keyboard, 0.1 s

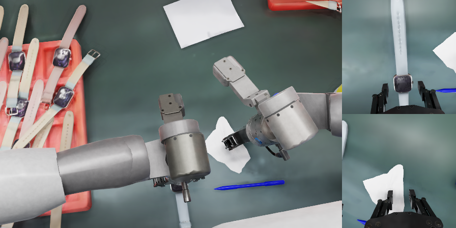R 134 875 214, -14 98 14, 85 5 53, 31. L 15 871 127, 0 100 0, 99 0 16, 56. Camera 894, 0 96 29, 100 0 0

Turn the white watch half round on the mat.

R> z2 L> f1 x39
